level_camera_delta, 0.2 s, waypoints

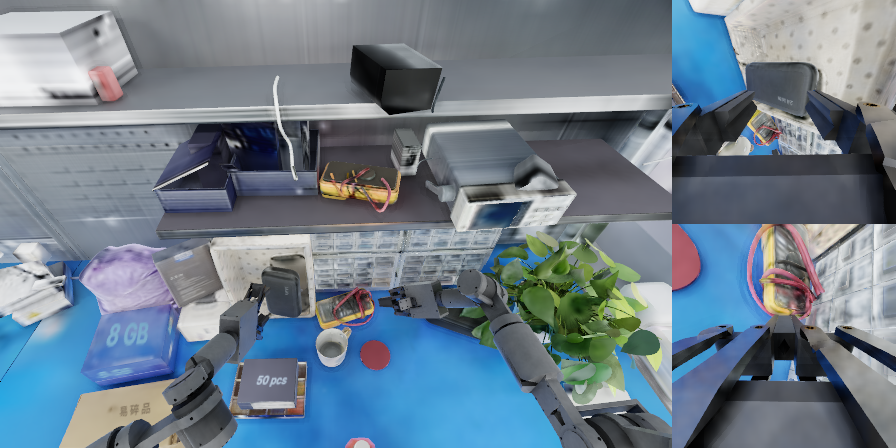R 144 855 540, -59 70 40, -23 -63 74, 0. L -181 693 433, 10 63 77, 8 -78 63, 56. Base. Camera 926, 0 70 72, 100 1 0

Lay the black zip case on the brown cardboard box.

R500500500500500500500 L503504511497500501518
